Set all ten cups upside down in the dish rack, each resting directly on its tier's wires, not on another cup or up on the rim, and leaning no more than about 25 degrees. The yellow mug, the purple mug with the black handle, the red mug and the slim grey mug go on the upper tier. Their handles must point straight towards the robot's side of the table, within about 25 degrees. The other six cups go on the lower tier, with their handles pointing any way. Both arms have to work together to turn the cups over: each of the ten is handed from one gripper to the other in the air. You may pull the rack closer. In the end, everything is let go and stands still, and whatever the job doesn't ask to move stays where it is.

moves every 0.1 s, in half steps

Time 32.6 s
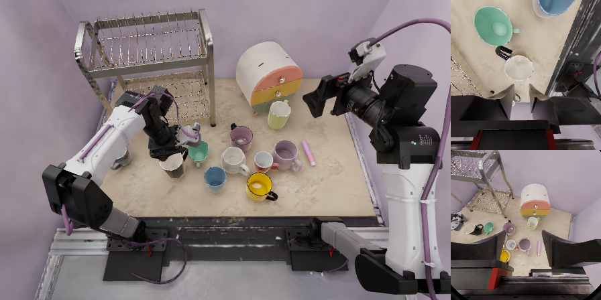C561 R563609357462527589592501539089 L451673341522598499510497401034

L407526512502474511500
L419522514504478510500
L421524513506480510500
L420526511506480510500
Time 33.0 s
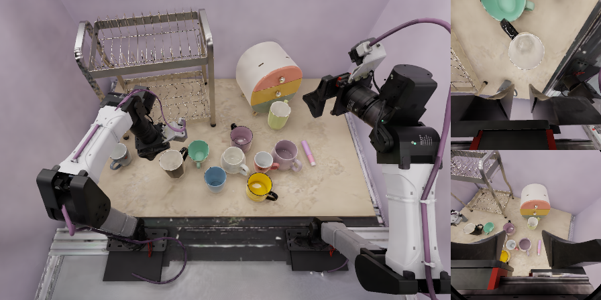C561 R563609357462527589592501539089 L439675343519598503525498403034

L407528512506476510500
L421524513506480510500
L423526512506482510500
L420530511506482510500
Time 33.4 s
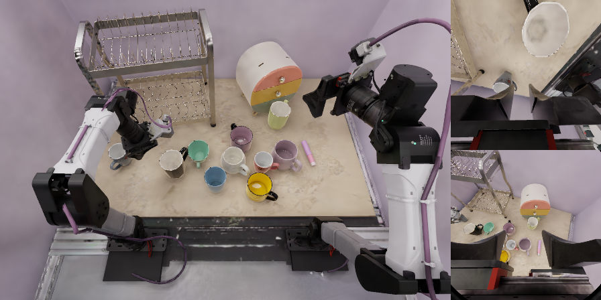C561 R563609357462527589592501539089 L428676345516598508537501407034

L410534510505478511500
L419530510505480511500
L434530510504486510500
L444532508502490508500
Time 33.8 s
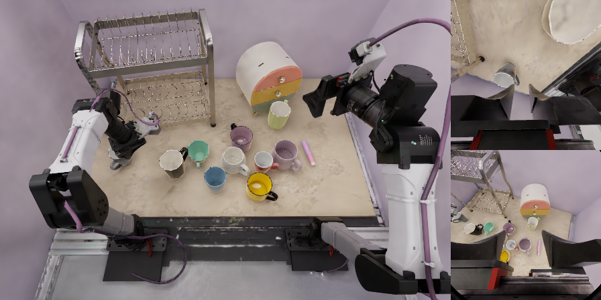C561 R563609357462527589592501539089 L416679347512598513550506413034

L445534506500488507500
L450534502500490507500
L457534503497492507500
L465534500497496507500
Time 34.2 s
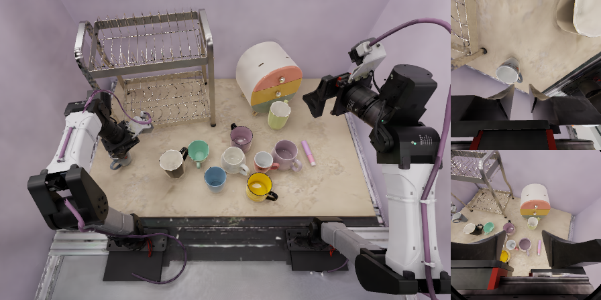C561 R563609357462527589592501539089 L410680347509598516556509417034

L468532501496496505500
L469532500496496505500
L471532499496496505500
L471532499496496505500
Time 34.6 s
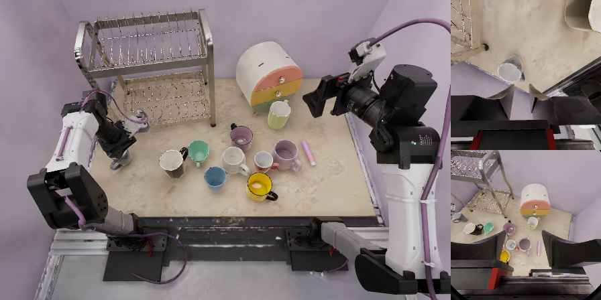C561 R563609357462527589592501539089 L407681348508598518559510420034

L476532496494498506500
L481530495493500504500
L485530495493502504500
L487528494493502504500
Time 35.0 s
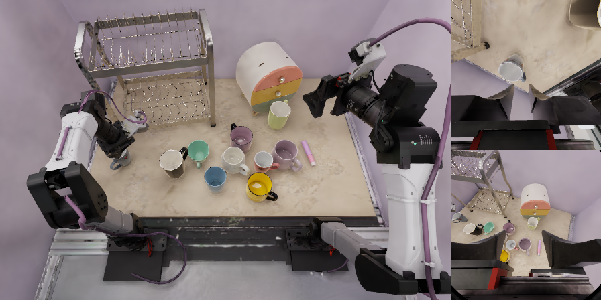C561 R563609357462527589592501539089 L405681348507598518559511420034

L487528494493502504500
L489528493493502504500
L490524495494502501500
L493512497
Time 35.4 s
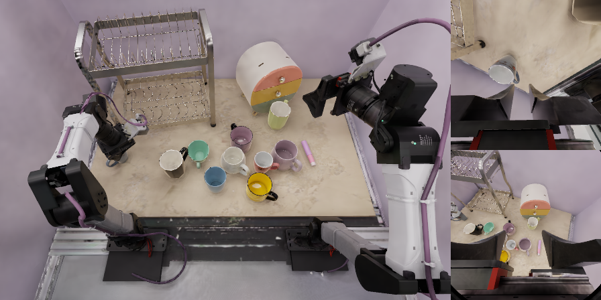C561 R563609357462527589592501539089 L404684348506599515559509420034

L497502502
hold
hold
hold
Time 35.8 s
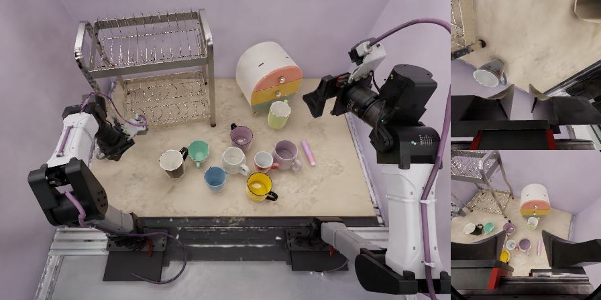C561 R563609357462527589592501539089 L404685348506599515559509419034

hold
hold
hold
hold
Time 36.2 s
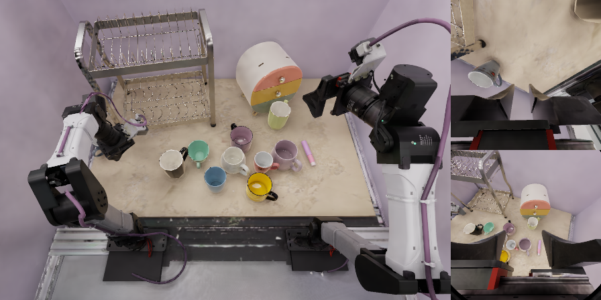C561 R563609357462527589592501539089 L404685348506599515559509419034

L476492503501508502500
L452486506502516503500
L429482515500524504500
L424476525500530504500
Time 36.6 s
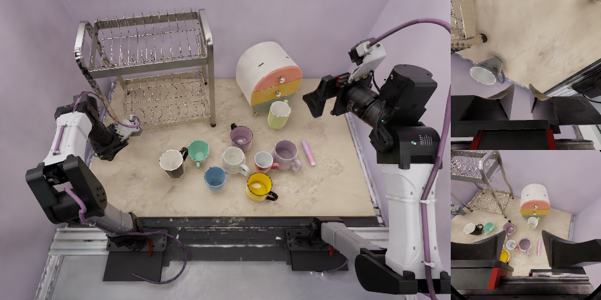C561 R563609357462527589592501539089 L398684348505599515556509417034

L431480537500536504500
L444486539499534503500
L459490532498530501500
L469494530498524501500
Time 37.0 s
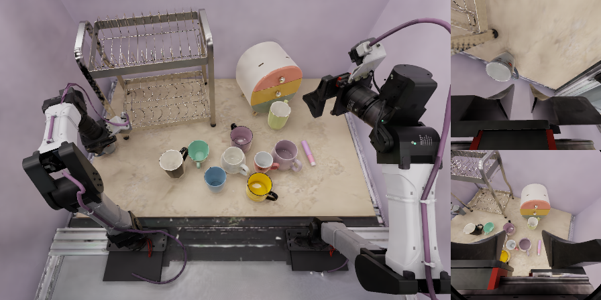C561 R563609357462527589592501539089 L387683354504599514543511411034

L478496525498520501500
L481496523498516501500
L483496518498512501500
L483494515498510501500
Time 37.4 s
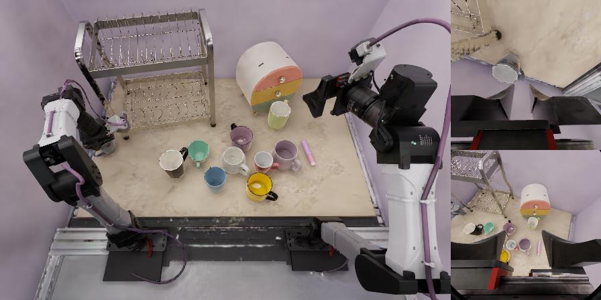C561 R563609357462527589592501539089 L384685358505599513535510407034

L482494513498508501500
L482494513498506501500
L482494513498506501500
L486494508
